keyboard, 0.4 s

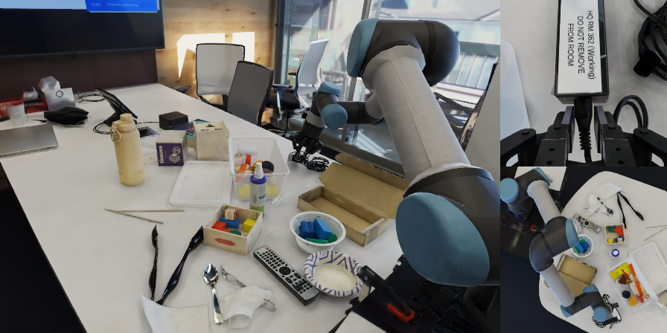R 213 533 1169, -25 96 15, 96 26 -9, 16. Camera 618, 1 45 89, 100 -3 0

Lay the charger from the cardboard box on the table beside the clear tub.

> a8 f28 s5 x16
